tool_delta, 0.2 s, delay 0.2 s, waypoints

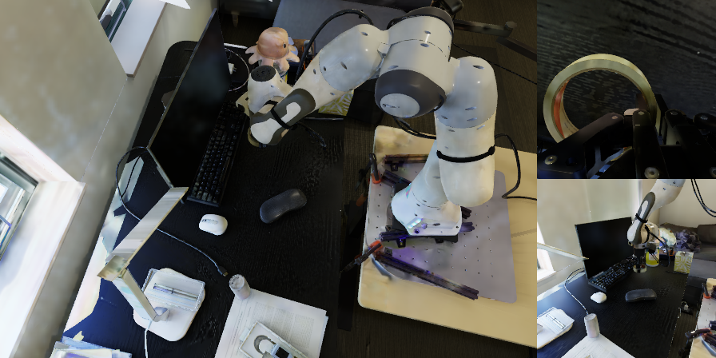R -16 1035 678, -1 100 -1, 12 -1 -99, 10. Camera 1102, 1 89 46, 100 -1 0

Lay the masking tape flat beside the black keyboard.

R495492540501502499490
